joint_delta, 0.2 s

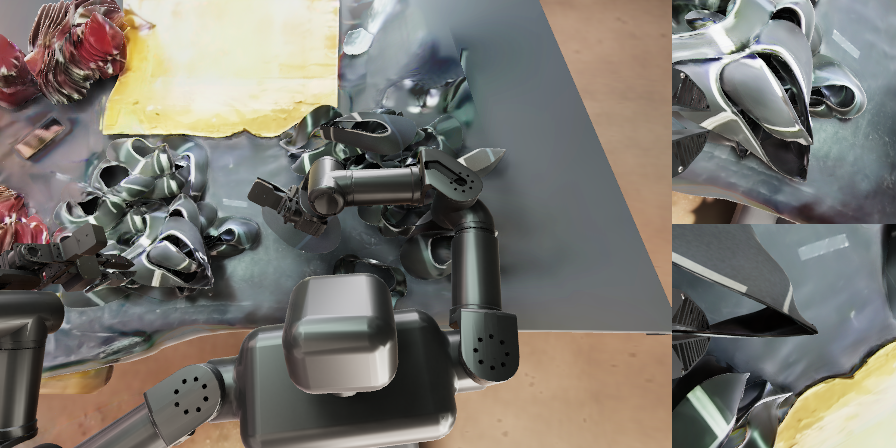R joints -88 -13 90 -99 -117 57 -65, 466 87 110, 60 17 -78, 72 -55 43, 3. L joints -97 116 -81 -123 24 29 -89, 272 464 218, 13 -35 -93, -94 -34 0, 14. Camera 11 -1 1109, 34 -2 -94, -11 -99 -2

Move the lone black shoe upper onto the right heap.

R496499495500498503496497 L500500500500500500500501
